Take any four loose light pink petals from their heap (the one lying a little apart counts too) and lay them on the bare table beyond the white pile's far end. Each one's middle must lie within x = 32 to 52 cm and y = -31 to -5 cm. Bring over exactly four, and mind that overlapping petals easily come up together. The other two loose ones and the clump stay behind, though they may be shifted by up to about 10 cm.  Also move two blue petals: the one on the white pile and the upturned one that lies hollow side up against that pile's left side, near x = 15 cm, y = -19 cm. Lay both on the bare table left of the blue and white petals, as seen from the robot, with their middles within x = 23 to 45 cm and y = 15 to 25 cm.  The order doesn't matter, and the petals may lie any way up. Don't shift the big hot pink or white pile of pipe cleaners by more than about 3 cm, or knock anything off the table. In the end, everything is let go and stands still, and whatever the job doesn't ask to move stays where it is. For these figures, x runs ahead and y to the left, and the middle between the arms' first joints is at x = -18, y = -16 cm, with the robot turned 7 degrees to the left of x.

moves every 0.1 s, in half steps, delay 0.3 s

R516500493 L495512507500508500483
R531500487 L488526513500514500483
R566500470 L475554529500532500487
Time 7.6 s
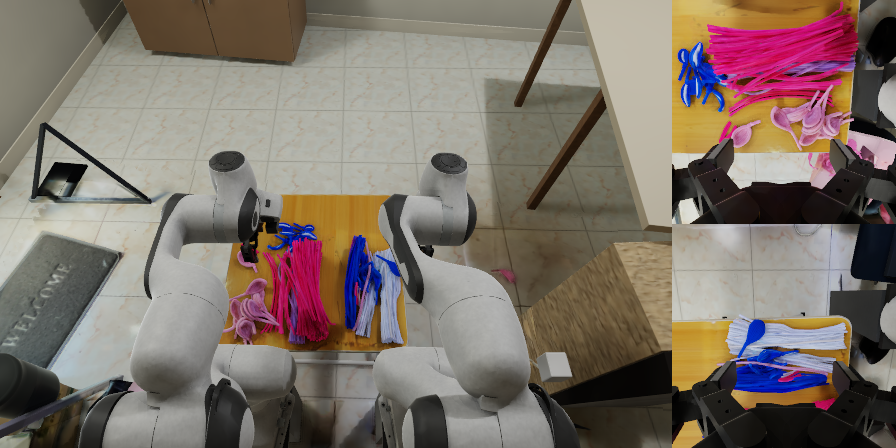C557 R550736382498600499495499400085e547651264 L446736384500600498497498400085e442651267

R596502455 L464584542500546500500
R615504439 L452616554497562501500
R620506427 L447640563497572501500
R617506424 L446654565497580501500
R612506424 L448662565497584503500
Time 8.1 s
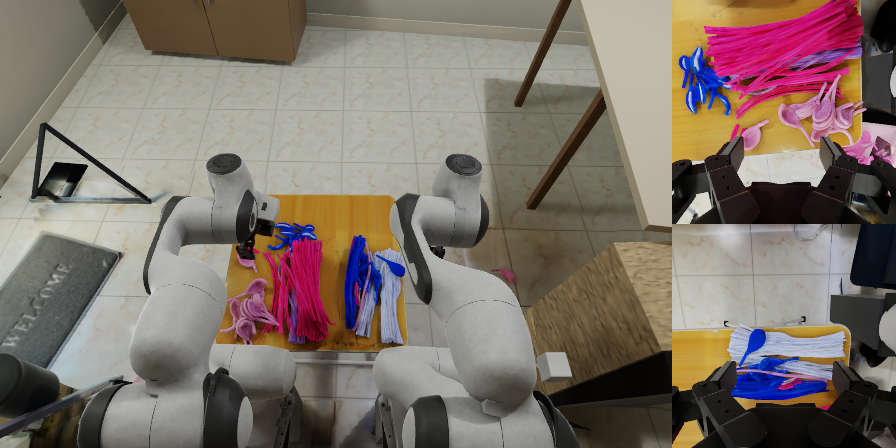C557 R561735379497600500495500400085e547653262 L442743388500600501478501402068e441649274

R609506427 L453666559497586503500
R606508430 L458670552496586505500
R587508438 L468658541496578505500
R571508447 L477644530496568505500
R547506458 L487614523497554503500
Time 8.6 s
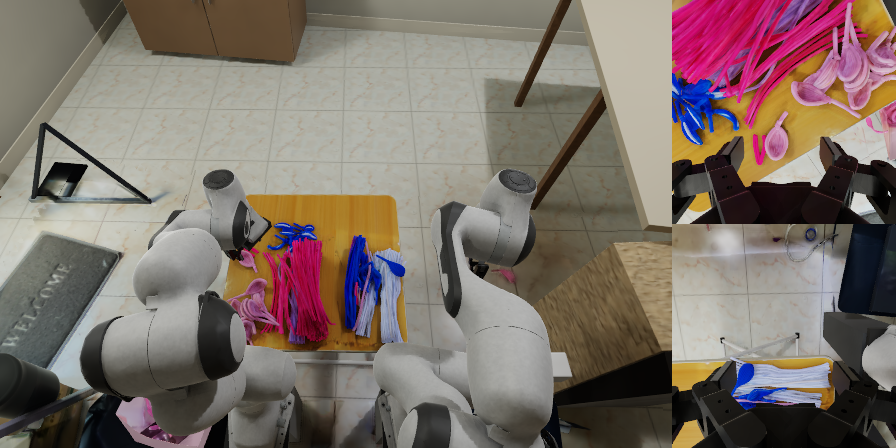C557 R584735369497600501494501400085e545655257 L432770399501600502434502425068e438644298

R532504470 L494590519497542501500
R518502477 L496562516498530499500
R509502482 L497542514498520499500
R507502483 L497526512500512500500
R506502485 L498516510500506500500
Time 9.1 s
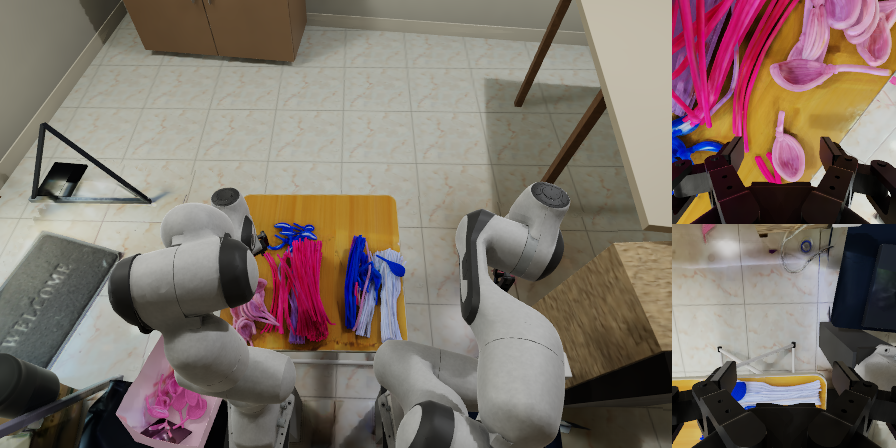C557 R593736364497600501494501400085e543656256 L429789401499600500413499450068e440645319

R506502485 L501512509
R506502485 L501510507
R506500485 L500510506
R504500489 L500510506
R502498494 L500510506
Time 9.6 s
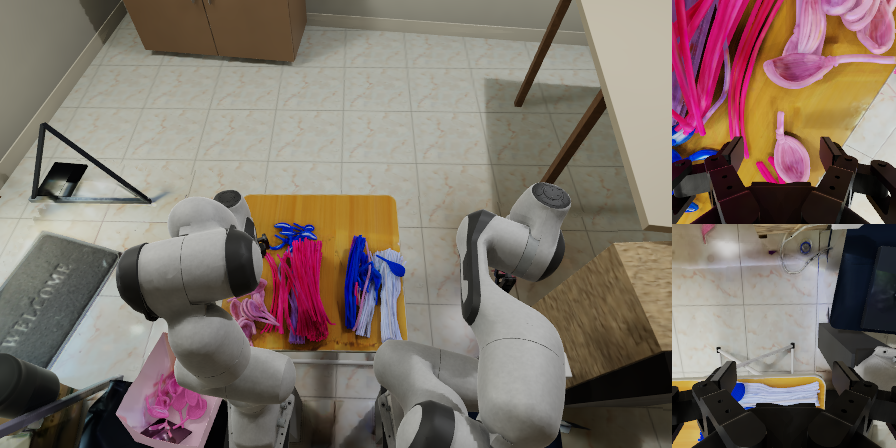C557 R594736363497600500495500400085e543656255 L429792401499600500411499455068e441646324

L499508504
L499504502
hold
hold
hold
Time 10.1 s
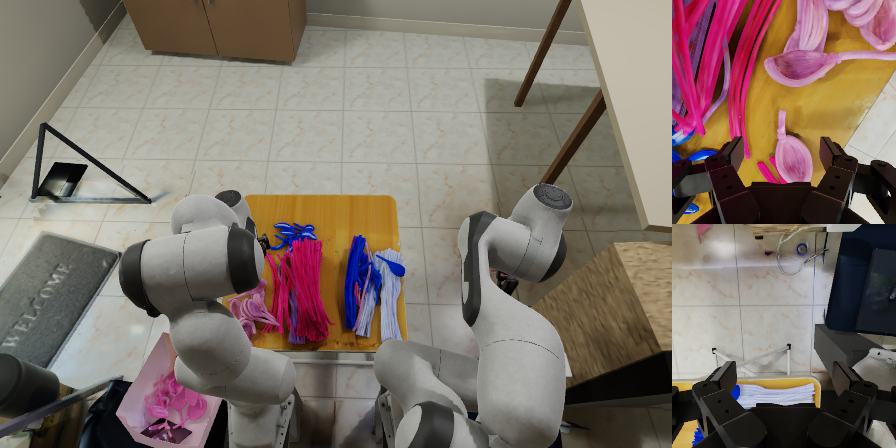C557 R594736362497600499495499400085e543657255 L429793402499600500410499456068e441646326

hold
L501518498501502498460
L503538499501502498460
L501558496500502500460
L502574494499502502468
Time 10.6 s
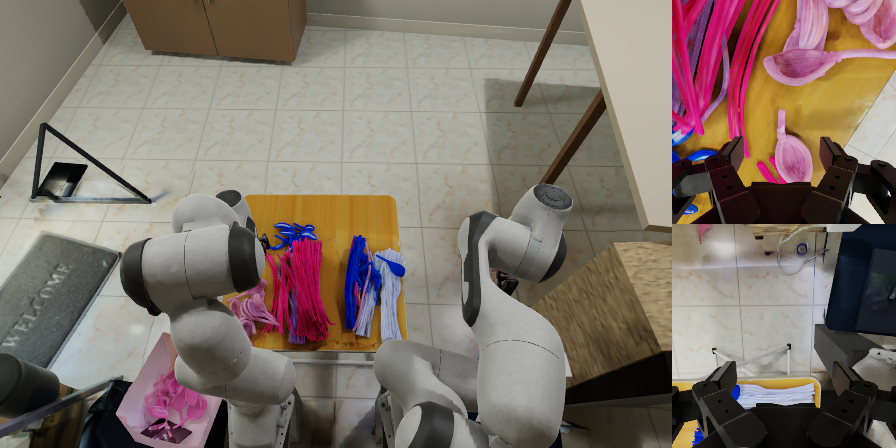C557 R594736362497600499495499400085e543657255 L429793402499600500410499456064e442647328

L504568495497502501477
L506558496497502501487
L503538499
L500522504
L498510506
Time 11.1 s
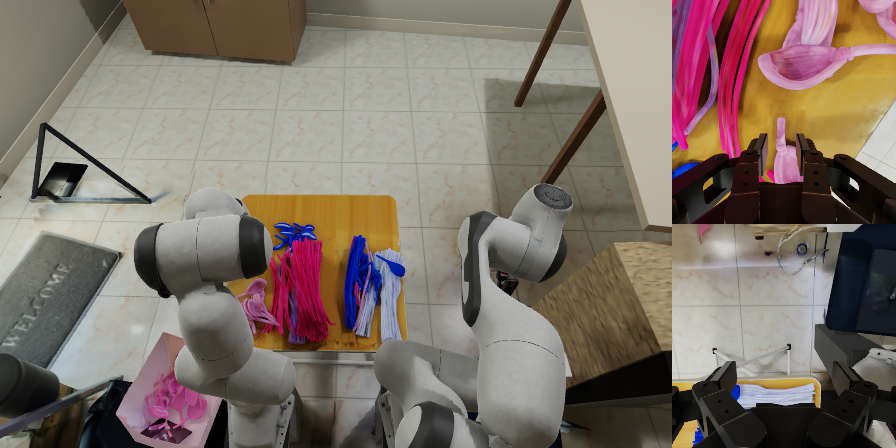C557 R594736362498600499495499400085e543657255 L429802402500600500410500457024e443649335

L499504504
hold
hold
hold
hold
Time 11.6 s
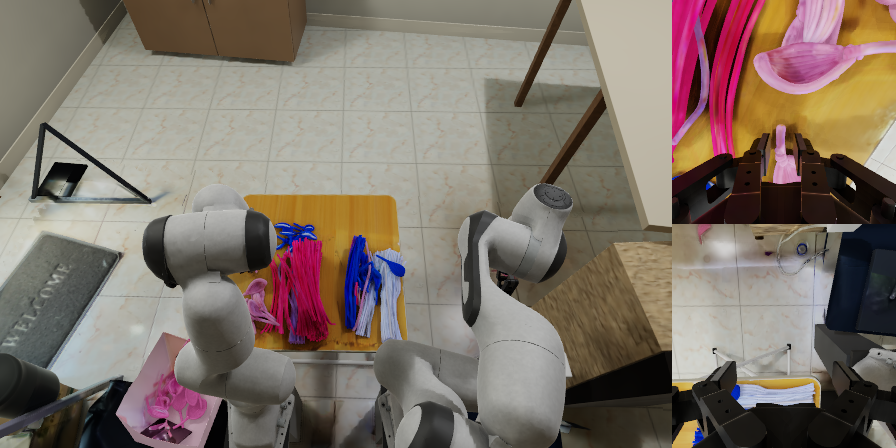C557 R594736362498600499495499400085e543657255 L429806402499600500410499457022e444651339

hold
hold
hold
hold
L500500500500500500478
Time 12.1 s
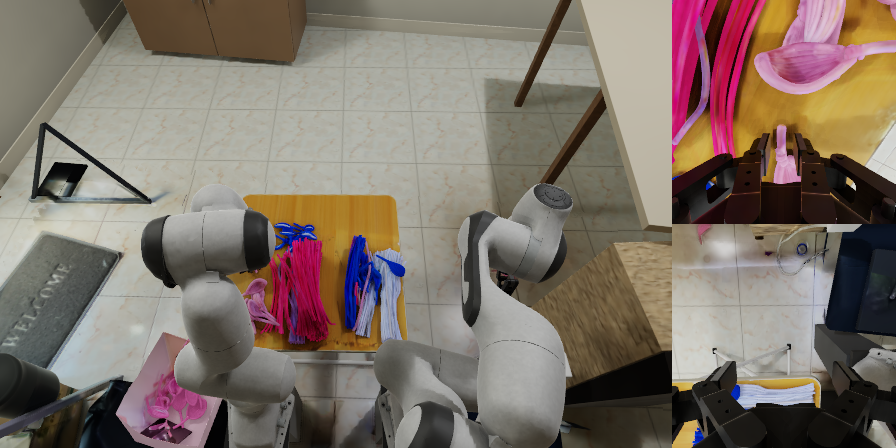C557 R594736362498600499495499400085e543657255 L429806402500600500410500457022e444651339

L500500500500500500478
L500500500500500500481
L500500500500500500490
L499492502500500500494
L499486504500500500495
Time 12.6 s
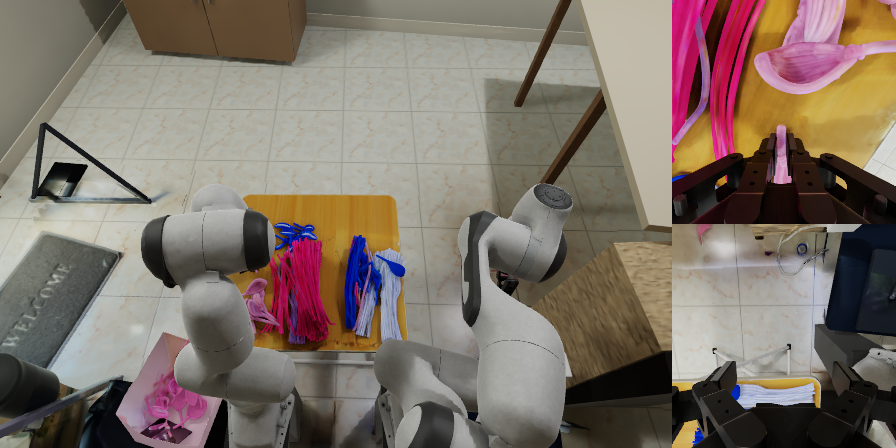C557 R594736362498600499495499400085e543657255 L429806402500600500410500457007e444652339

L496464511500500500495
L492442514
L489420517
L490404513
L496420505
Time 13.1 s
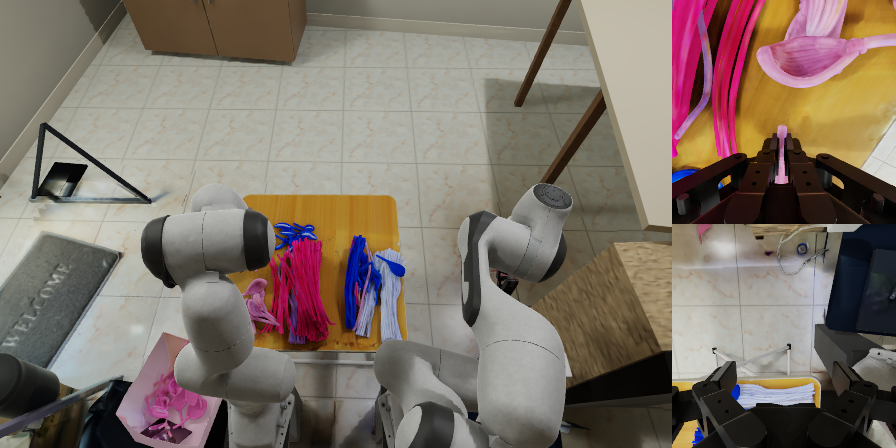C557 R594736362498600499496499400085e543657255 L429805404500600501410500457005e444651339

L502444494
L506470485496496500495
L506486481493496501495
L504492478493498501495
L503492482
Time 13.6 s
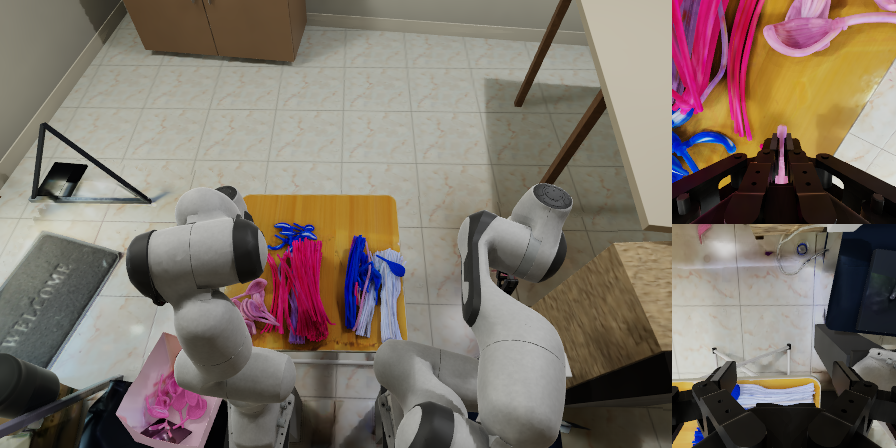C557 R594736362498600499496499400085e543657255 L427794409500600503409502458005e442648331

L503490488
L501492492
L500494494
hold
hold
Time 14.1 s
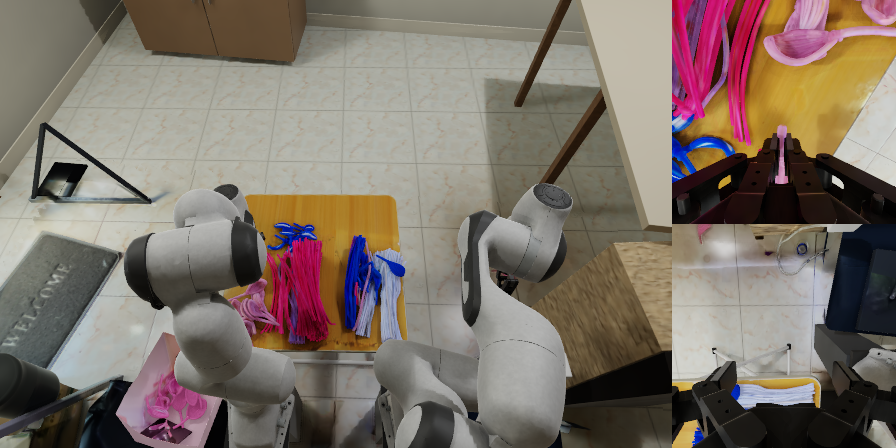C557 R594736362498600499495499400085e543657255 L427792407500600500410500457005e441647329

hold
hold
L501502503
L500502504
L500502504
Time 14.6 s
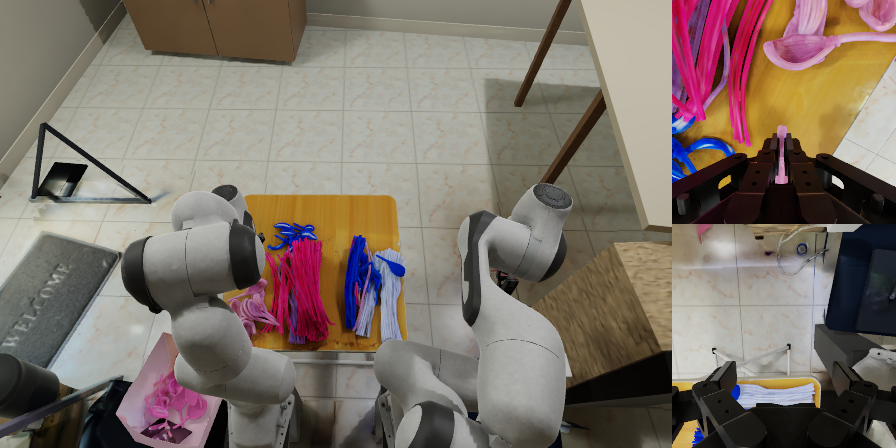C557 R594736362498600499495499400085e543657255 L427792406500600500410500457004e441647327

L499502504
L499502504
L499502504
L499502504
L499502504
L499502504
L499502504
L499502504
L499502504
L504486506500498500496
L510468508
L529432514500494500496
L547400517500490500496
L587376531500486500496
L615366540501482498496
L645392552500482500496
L662422559500480500496
L670464566497480501496
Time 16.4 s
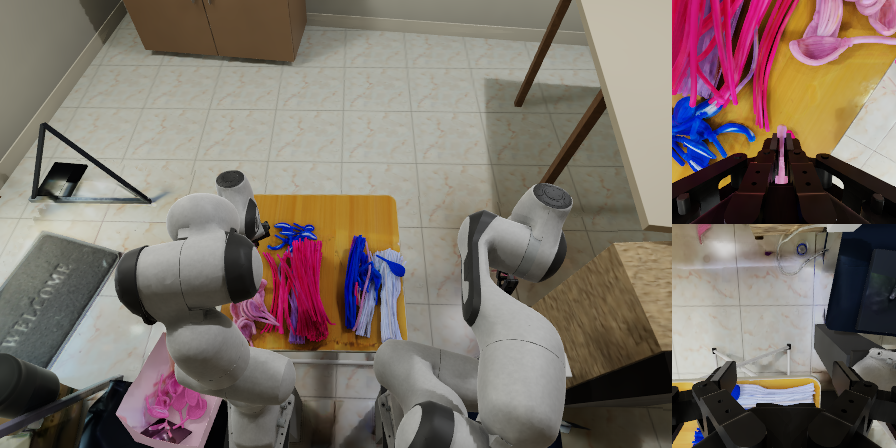C557 R594736362498600499495499400085e543657255 L437778412500600500412500452004e442645321

L672494571496480500496
L671512578494480500496
L672522582494478500496
L675524585493478497496
L678522589493476497496
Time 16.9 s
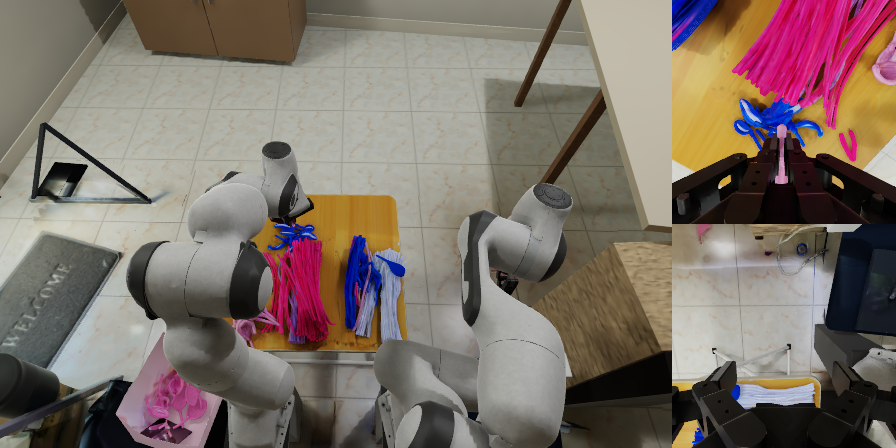C557 R594736362498600499495499400085e543657255 L465767423499600503416501445004e447645321

L679520591493476497496
L681518592494478498496
L681524592494478498496
L680532594494478498496
L669564589494478498496
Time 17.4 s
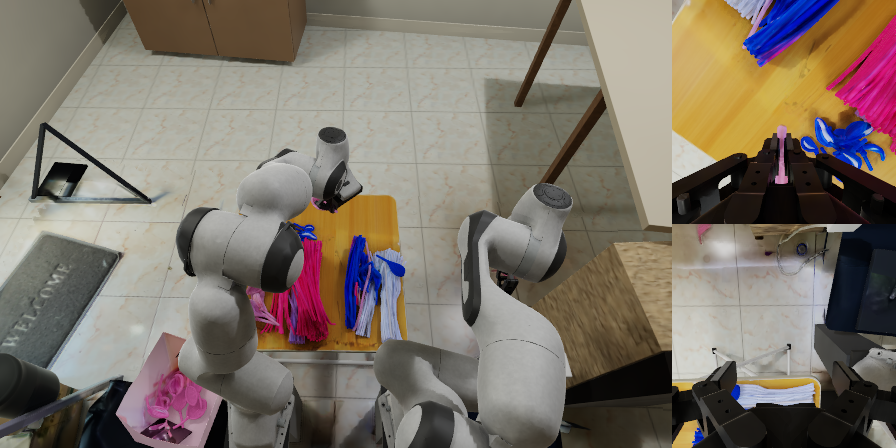C557 R594736362498600499495499400085e543657255 L498770436498600502423500436004e459653338

L659592588496478499496
L626620572496478499496
L598636561496480499496
L565628548496482499496
L544612539497484497496
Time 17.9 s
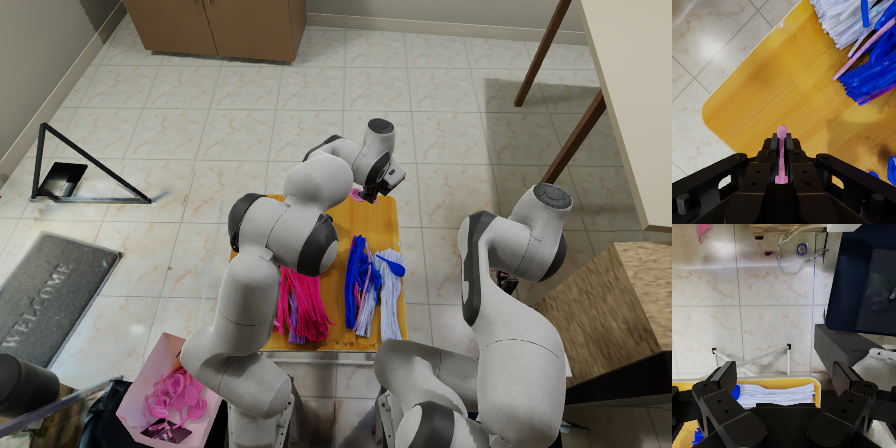C557 R594736362498600499495499400085e543657255 L529779450499600502431500428004e473669354

L532582534500488496496
L527558530502492494496
L524534525503494493496
L521518522503496493496
L520506519503496493496
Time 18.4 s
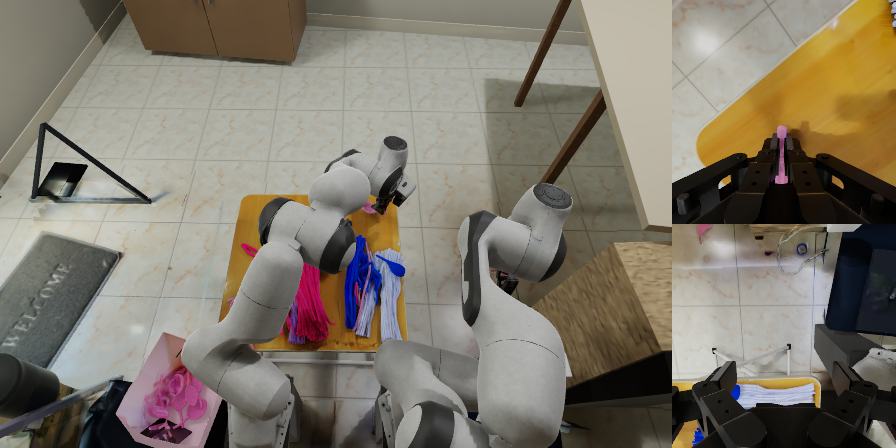C557 R594736362498600499495499400085e543657255 L538802454496600498437496423004e482687364

L519500516503496493496
L518496514503496493496
L516496513502496494496
L517496511502496494496
L515498510502496494496
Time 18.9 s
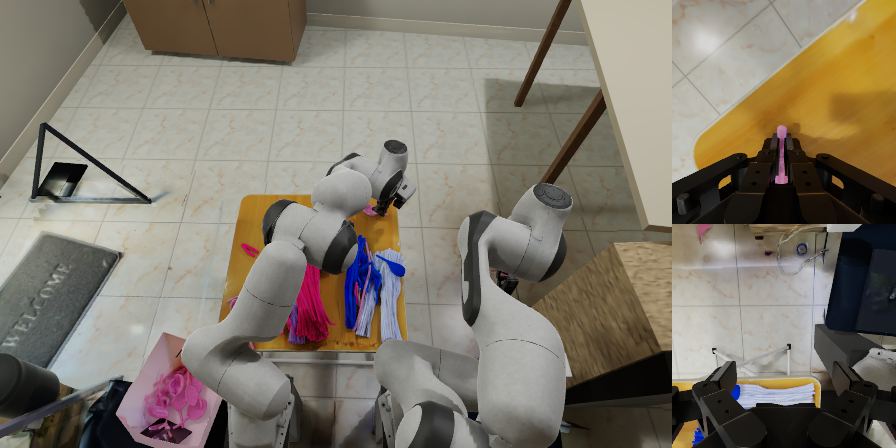C557 R594736362498600499495499400085e543657255 L539806455497600498437497422004e483691366

L514498508502496494496
L510500506
L506500502
hold
hold
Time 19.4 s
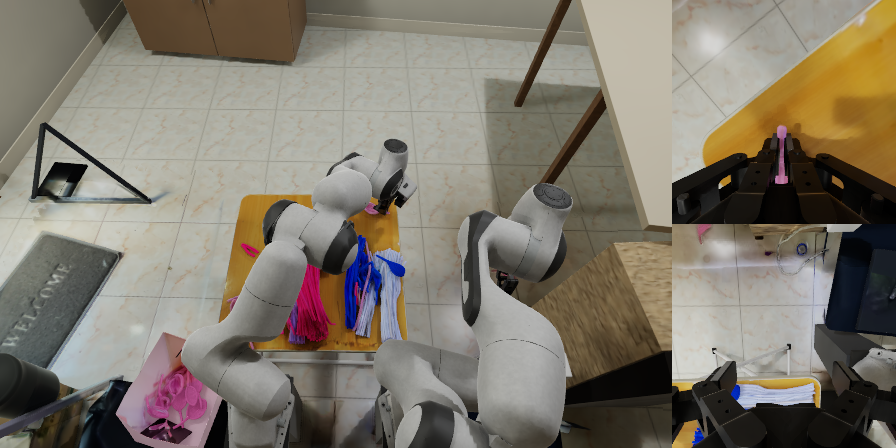C557 R594736362498600499495499400085e543657255 L540806457499600499438499422004e483692366

hold
hold
L498500499500500500518
L498500499500500500518
L498498499500500500517
L498498499500500500508
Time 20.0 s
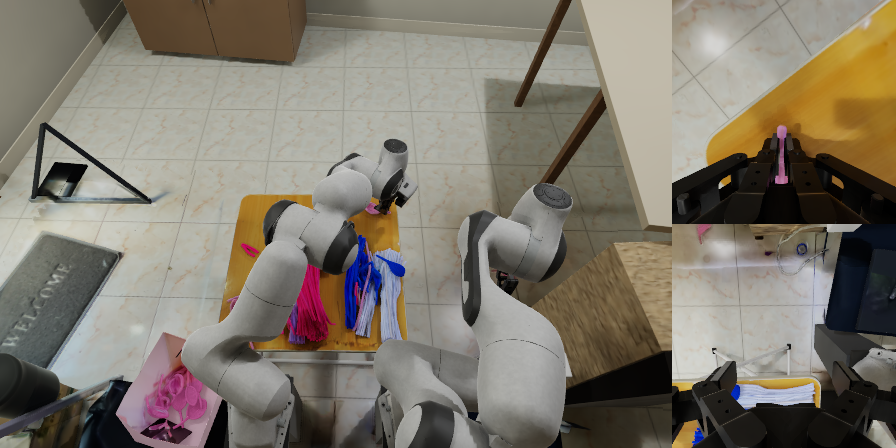C557 R594736362498600499495499400085e543657255 L541806457499600500439499421005e483692366

L498484499
L497468497
L494432487
L492402477
L483376439497496501500
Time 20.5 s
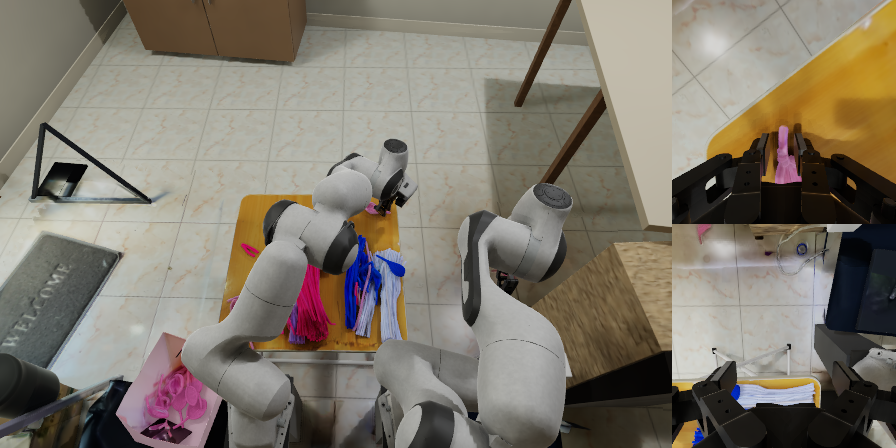C557 R594736362498600499495499400085e543657255 L541805457500600500439500421023e483691366

L471364400494494504500
L458390352494492504500
L446418317493494506500
L438456296493494506500
L434484290496494505500
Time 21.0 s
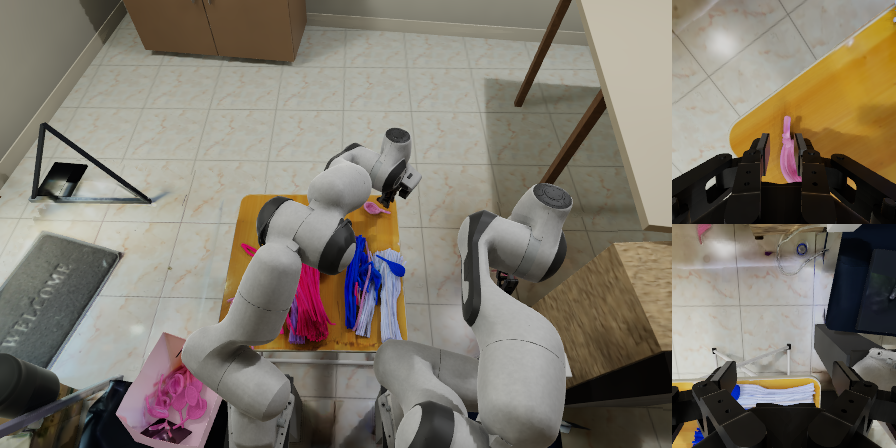C557 R594736362498600499495499400085e543657255 L543790455502600503440503420023e481682361

L435502308497494503500
L439508329
L447508364500496500500
L455508393
L462504422
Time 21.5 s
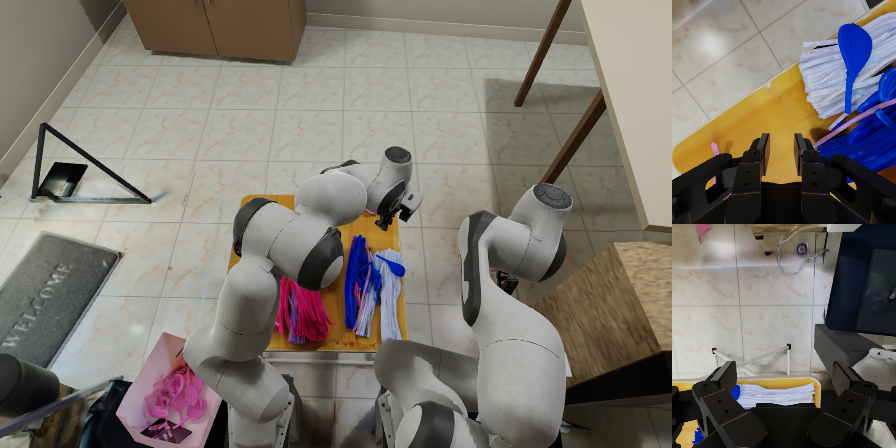C557 R594736362498600499495499400085e543657255 L537784423500600499444499417023e475662344

L470502441
L478498459
L485496468
L486494475
L488494476
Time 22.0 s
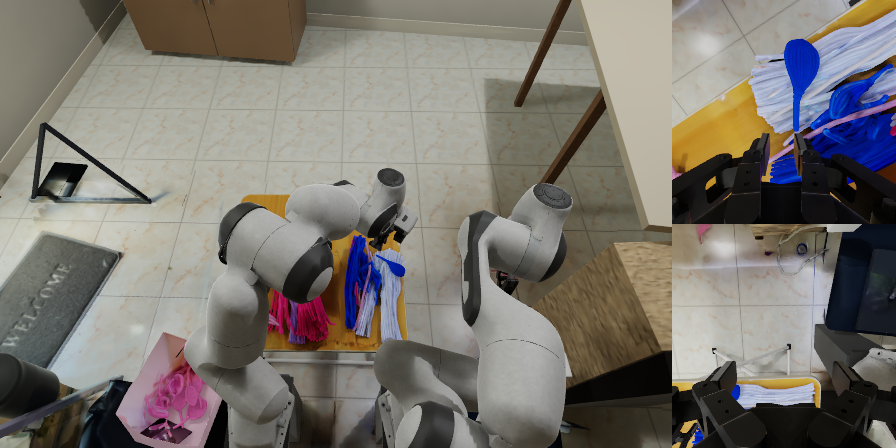C557 R594736362498600499495499400085e543657255 L533786412500600499446499416023e471656338

L488494476
L488496476
L489496480
L492496488
L493496495
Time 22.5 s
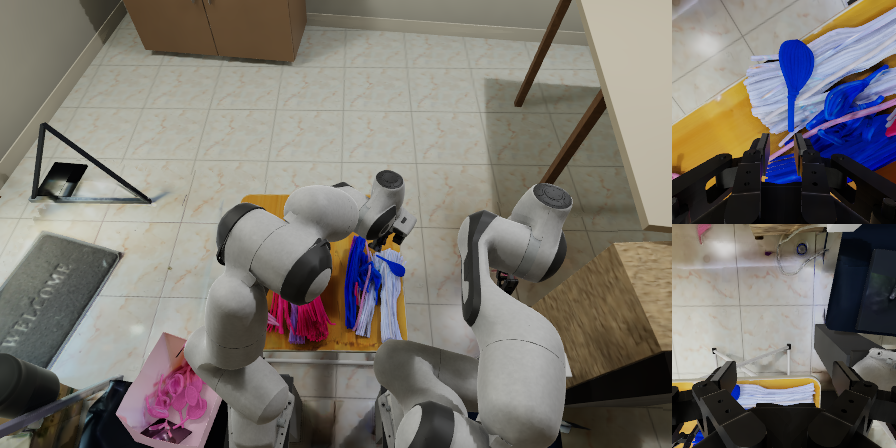C557 R594736362498600499495499400085e543657255 L532786410500600499446500416023e470655337

hold
hold
L500502504
L500504504
L500504504
